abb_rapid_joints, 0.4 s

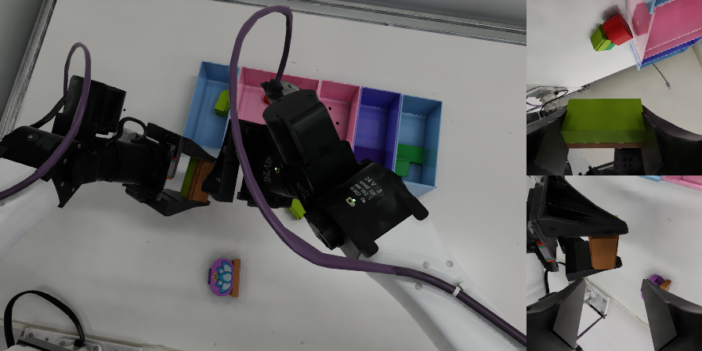R joints 43 110 96 -35 -19 45, 307 88 196, 24 66 -71, 18 -75 -63, 62. L joints -8 92 63 -41 36 -88, 319 133 147, 19 -62 -76, 92 -15 35, 63. Camera 187 21 746, 25 4 -97, 17 -99 0
T_ROB_R: MoveAbsJ [42.5,109.5,96.0,-35.1,-18.7,44.5], vmax, fine, tool0;
T_ROB_R: g_MoveTo 61.6;
T_ROB_L: MoveAbsJ [-7.6,92.4,62.7,-40.5,36.0,-88.2], vmax, fine, tool0;
T_ROB_L: g_MoveTo 63.3;

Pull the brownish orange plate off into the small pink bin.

T_ROB_R: MoveAbsJ [43.9,114.4,98.8,-33.4,-20.1,47.0], vmax, fine, tool0;
T_ROB_L: g_MoveTo 21.8;
